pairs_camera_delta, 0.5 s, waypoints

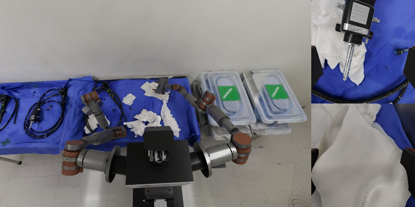R -4 -167 1554, -60 -12 79, 28 -96 7, 68. L -475 49 1321, -5 27 96, 71 -67 22, 72. Camera 1321, 0 -49 -87

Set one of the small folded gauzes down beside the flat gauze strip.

R: position x=+12 y=-13 z=-53 rotation rx=+0.5 ry=+0.2 rz=-0.5 grip=-2 | L: position x=+2 y=+1 z=+1
